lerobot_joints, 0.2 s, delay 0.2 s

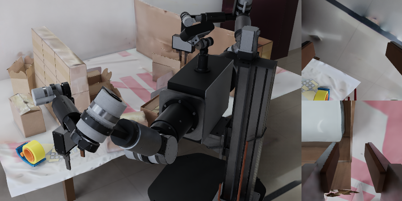R joints 41 23 -35 -107 -74 -89 -52, 451 -660 182, 0 0 -100, -100 6 0, 27. L joints 103 -42 61 111 -133 -85 -35, 334 542 294, 0 0 -100, 0 100 0, 74. Torso joints 237. Base. Head -22 47. Camera -436 1370 1191, 42 -76 -51, -88 -48 0
{"right_j1.pos": 41.4, "right_j2.pos": 23.0, "right_j3.pos": -35.1, "right_j4.pos": -106.9, "right_j5.pos": -74.5, "right_j6.pos": -89.0, "right_j7.pos": -51.6, "right_grip.pos": 36, "left_j1.pos": 102.7, "left_j2.pos": -42.5, "left_j3.pos": 61.1, "left_j4.pos": 110.7, "left_j5.pos": -132.7, "left_j6.pos": -85.0, "left_j7.pos": -34.9, "left_grip.pos": 100, "t1.pos": 237.0, "forward.pos": 0.0, "left.pos": 0.0, "turn_left.pos": 0.0, "pan.pos": -22.3, "tilt.pos": 46.9}

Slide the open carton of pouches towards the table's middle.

{"right_j1.pos": 43.3, "right_j2.pos": 24.3, "right_j3.pos": -38.7, "right_j4.pos": -106.5, "right_j5.pos": -73.2, "right_j6.pos": -86.9, "right_j7.pos": -52.1, "right_grip.pos": 37, "left_j1.pos": 102.7, "left_j2.pos": -42.5, "left_j3.pos": 61.1, "left_j4.pos": 110.7, "left_j5.pos": -132.7, "left_j6.pos": -85.0, "left_j7.pos": -34.9, "left_grip.pos": 100, "t1.pos": 237.0, "forward.pos": 0.0, "left.pos": 0.0, "turn_left.pos": 0.0, "pan.pos": -22.3, "tilt.pos": 46.9}
